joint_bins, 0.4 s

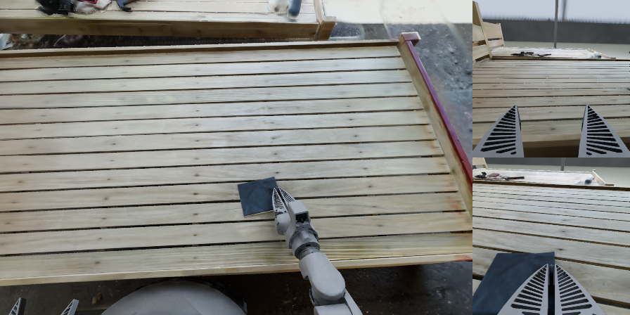R joints -51 -42 5 -105 38 -50 7, 639 -363 29, 77 15 -62, 20 -98 1, 8. L joints 127 -3 -7 -164 -6 17 -7, 341 243 161, 93 -3 -36, -3 -100 2, 119. Camera 477 -211 790, 36 -1 -93, -1 -100 1

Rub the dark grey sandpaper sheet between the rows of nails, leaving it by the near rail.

123 146 123 103 121 114 116 0 128 128 128 128 128 128 128 252
